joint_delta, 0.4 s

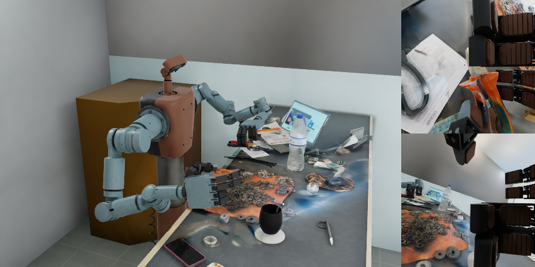R joints 96 -69 92 107 -36 -13 -45, 422 -479 254, 20 98 0, -97 20 15, 70, tips -74 -65 114, -91 -146 119, -68 -159 116, -14 -82 61, 5 -92 52. L joints -116 -45 -88 96 42 94 71, 317 272 66, 5 -5 -100, 18 -98 6, 39, tips -71 78 104, -78 129 113, -54 139 112, -12 82 61, 8 92 54. Torso joints 261. Base. Head -6 49. Camera 763 -1672 850, -32 88 -34, 94 34 0

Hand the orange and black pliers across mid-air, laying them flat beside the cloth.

R500500500500500500500502t500500500i500500500m500500500r500500500l500500501 L421375548509594477614473t500500500m500500500r500500500l500500500
